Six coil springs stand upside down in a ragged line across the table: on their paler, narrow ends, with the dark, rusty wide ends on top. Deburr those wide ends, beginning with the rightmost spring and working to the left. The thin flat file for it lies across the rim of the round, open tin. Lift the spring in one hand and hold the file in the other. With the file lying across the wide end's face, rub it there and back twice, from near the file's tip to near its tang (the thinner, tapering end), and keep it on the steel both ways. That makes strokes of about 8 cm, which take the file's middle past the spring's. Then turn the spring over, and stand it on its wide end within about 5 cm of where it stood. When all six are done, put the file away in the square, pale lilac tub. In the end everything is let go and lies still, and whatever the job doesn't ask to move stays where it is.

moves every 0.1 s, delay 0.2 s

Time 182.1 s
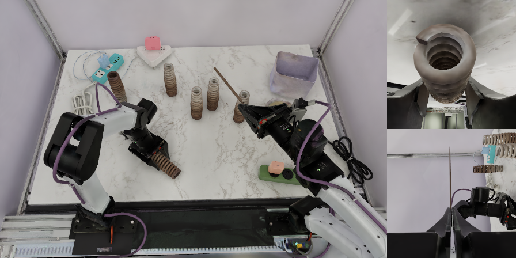C560 R531659359449500586500600500003 L469733347521596483564500577047

L502487497498501500490
L503465498499502499490
L503444500501502499490
L500433511509505500490
L498431519517508502490
L490444528527513506490
L484458534532517511490
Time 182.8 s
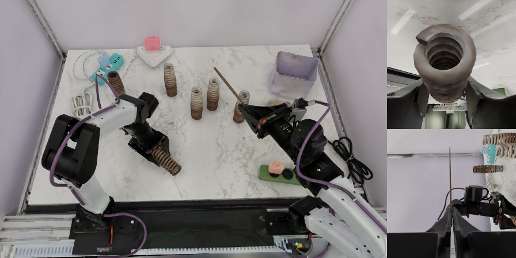C560 R531659359449500586500600500003 L470723348520597484566499575047

L480468543538519514490
L480468553544521514490
L482464562549521514490
L484461567552522513490
L481461568553520514490
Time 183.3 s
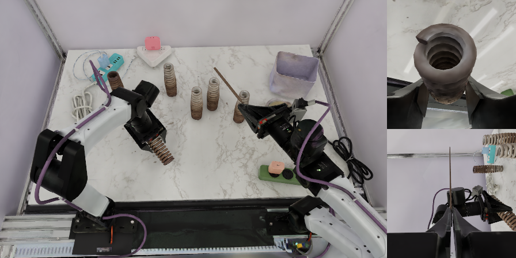C560 R531659359449500586500600500003 L465713358508599513580486558047

L479460569553519515490
L477455572554518515490
L477447576557517514490
L476439578559517513490
L477432578561517513490
